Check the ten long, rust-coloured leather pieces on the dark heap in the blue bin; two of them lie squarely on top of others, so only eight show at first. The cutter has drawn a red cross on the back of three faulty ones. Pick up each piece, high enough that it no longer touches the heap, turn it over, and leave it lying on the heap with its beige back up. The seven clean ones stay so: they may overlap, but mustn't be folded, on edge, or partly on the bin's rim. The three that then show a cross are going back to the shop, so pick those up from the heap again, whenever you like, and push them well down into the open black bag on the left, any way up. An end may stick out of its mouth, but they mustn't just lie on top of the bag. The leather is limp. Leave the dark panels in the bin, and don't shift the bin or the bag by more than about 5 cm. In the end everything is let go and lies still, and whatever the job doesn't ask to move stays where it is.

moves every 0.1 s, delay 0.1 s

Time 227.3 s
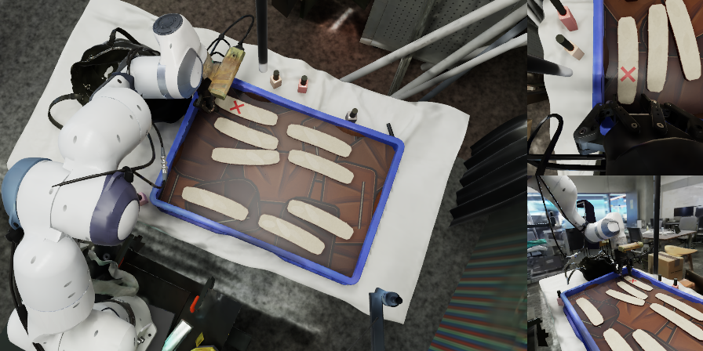C578 R467805367523597488463498407059e420685275

R500501503
R500501502
hold
hold
R499501498
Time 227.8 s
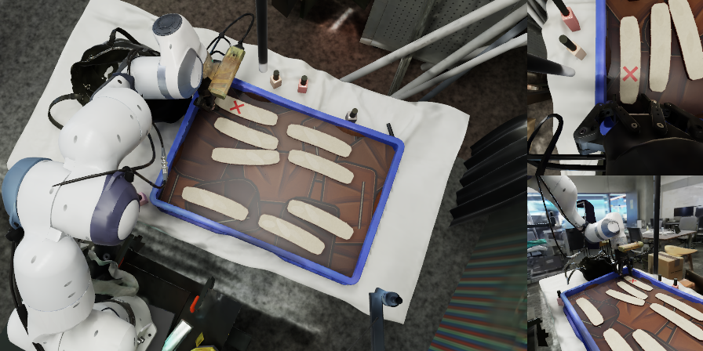C578 R467805368524597490463500407059e420685275

R499501498
R499500498
R499500498
R499500498
R499500498500500500467
R499500498500500500467
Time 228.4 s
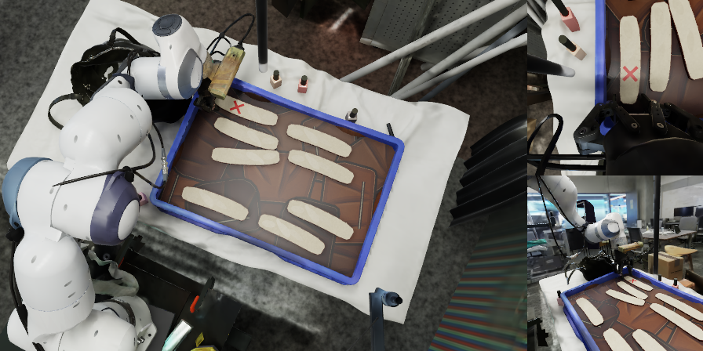C578 R467805369524597490463500407057e420685275

R499501498500500500470
R499502497499500500480
R499503498499500500484
R499503498499500500484
R499503498499500500484
R499503498
R499503498
R499503498
R499503498
R498489498500500502490
R497476499501500503490
R494453500502500506490
